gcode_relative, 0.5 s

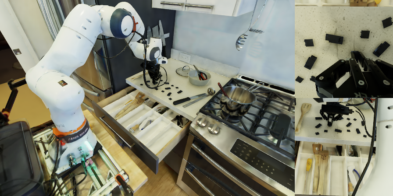R 677 124 21, 0 1 -100, 2 100 1, 17. Camera -77 -525 638, 56 55 -62, 69 -72 -1

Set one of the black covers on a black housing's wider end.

G91 G1 X2.7 Y-0.3 Z-0.2 A0.0 B0.0 C0.0 S0.2
